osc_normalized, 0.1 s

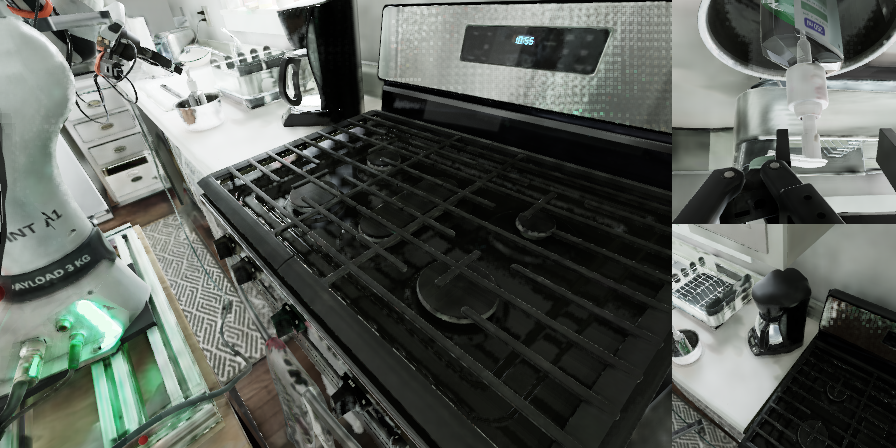R 378 667 181, 75 12 -65, -14 99 2, 55. Camera 125 -504 361, 43 67 -61, 79 -61 -12

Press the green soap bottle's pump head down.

[0.040, 0.006, 0.037, 0.000, 0.000, 0.000, 0.03]
